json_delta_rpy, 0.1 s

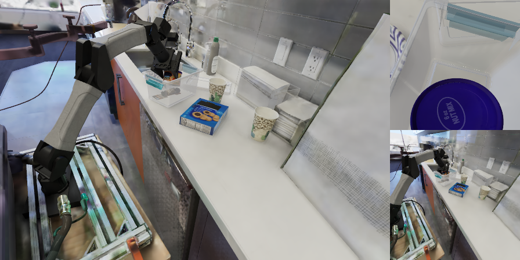R 445 355 111, 55 42 -72, 71 -69 14, 71. Camera 195 -512 455, 36 74 -57, 93 -36 11

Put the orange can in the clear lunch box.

{"arm": {"position": {"x": -0.2, "y": 0.9, "z": -1.3}, "grip": 0.41}}
